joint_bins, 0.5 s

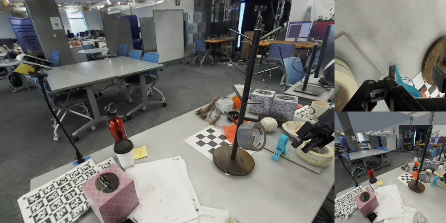R joints -9 26 -22 -128 70 136 -53, 507 -203 103, 36 39 -85, 46 71 53, 58. Camera 441 472 539, 70 -55 -46, -64 -77 -6

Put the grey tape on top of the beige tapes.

121 123 142 110 201 111 119 169
